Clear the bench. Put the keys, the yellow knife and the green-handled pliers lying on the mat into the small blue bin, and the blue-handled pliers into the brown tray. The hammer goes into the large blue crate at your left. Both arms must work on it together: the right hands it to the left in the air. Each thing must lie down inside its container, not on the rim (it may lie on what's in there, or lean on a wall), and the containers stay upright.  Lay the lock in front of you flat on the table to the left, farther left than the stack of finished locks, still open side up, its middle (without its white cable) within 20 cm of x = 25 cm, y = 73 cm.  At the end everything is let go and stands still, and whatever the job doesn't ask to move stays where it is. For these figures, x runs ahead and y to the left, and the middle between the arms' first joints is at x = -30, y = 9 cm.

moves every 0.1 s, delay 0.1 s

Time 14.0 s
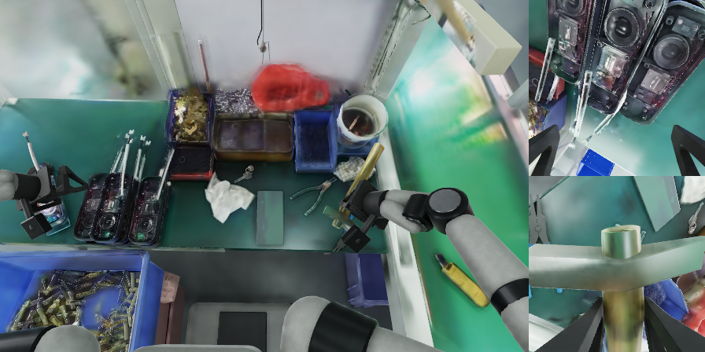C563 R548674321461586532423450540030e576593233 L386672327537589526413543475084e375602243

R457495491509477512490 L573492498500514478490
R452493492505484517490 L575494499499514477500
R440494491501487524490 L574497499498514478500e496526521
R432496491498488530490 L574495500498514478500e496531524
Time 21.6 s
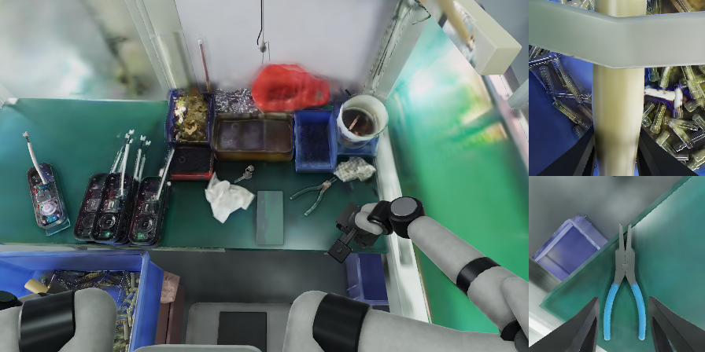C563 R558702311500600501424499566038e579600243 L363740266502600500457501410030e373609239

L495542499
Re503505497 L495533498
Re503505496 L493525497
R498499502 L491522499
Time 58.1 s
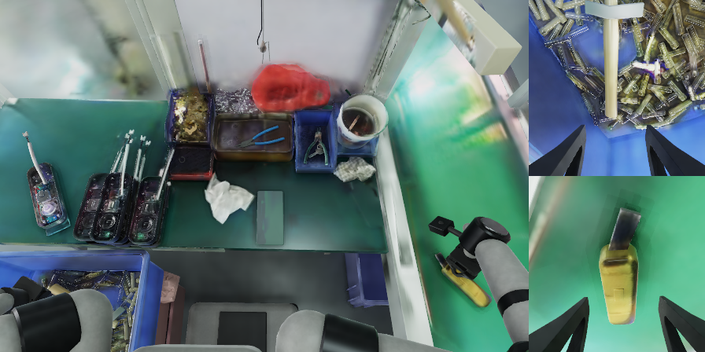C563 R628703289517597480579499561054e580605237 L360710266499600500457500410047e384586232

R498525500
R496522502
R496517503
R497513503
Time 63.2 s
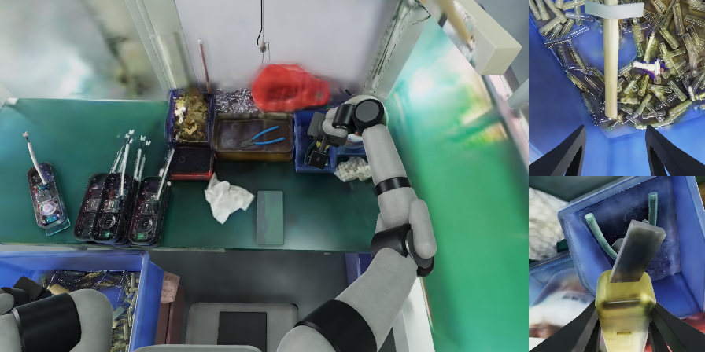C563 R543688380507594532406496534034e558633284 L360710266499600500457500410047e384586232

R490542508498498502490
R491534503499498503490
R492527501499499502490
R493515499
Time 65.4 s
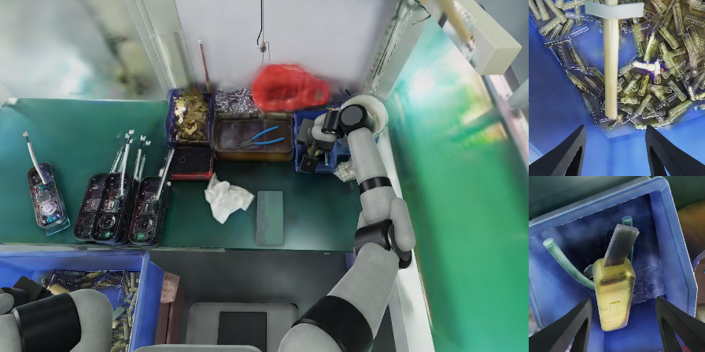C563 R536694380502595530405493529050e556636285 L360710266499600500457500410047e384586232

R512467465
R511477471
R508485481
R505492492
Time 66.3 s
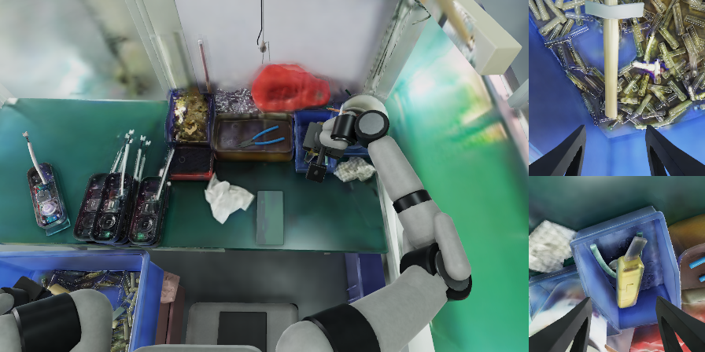C563 R539682367504595531405494530050e569628273 L360710266499600500457500410047e384586232

hold
hold
hold
hold
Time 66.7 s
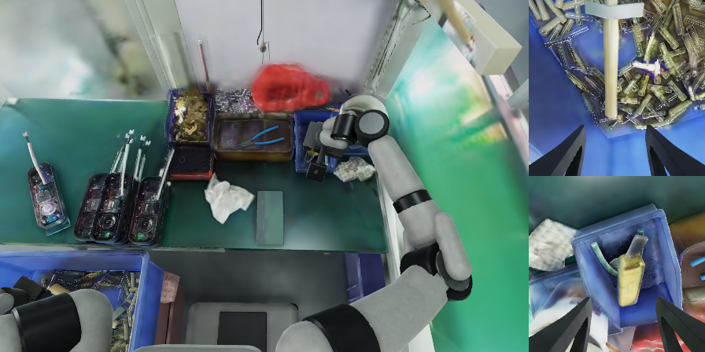C563 R539681367504595531405494531050e569627273 L360710266499600500457500410047e384586232

hold
hold
hold
hold
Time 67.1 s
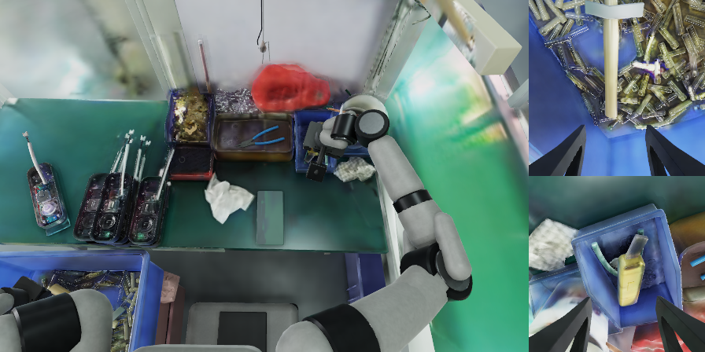C563 R539681367505595531405494531050e569627273 L360710266499600500457500410047e384586232

hold
hold
hold
hold
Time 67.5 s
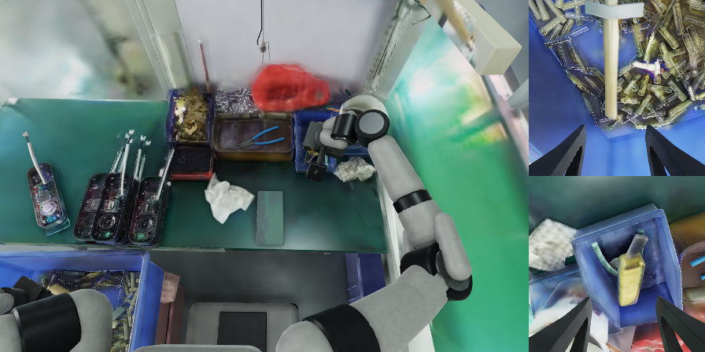C563 R539681367505595531405494531050e569627273 L360710266499600500457500410047e384586232

hold
hold
hold
hold
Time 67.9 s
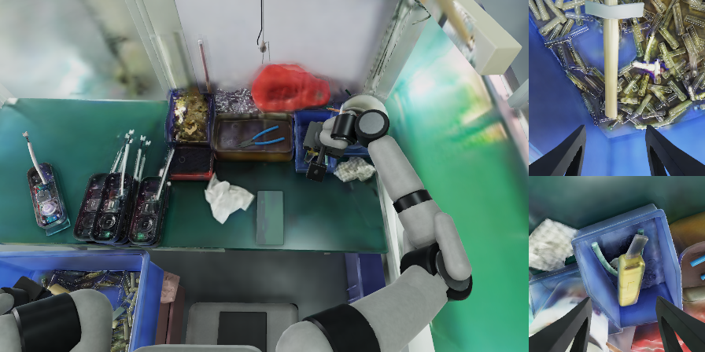C563 R539681367505595531405494531050e569627273 L360710266499600500457500410047e384586232

done
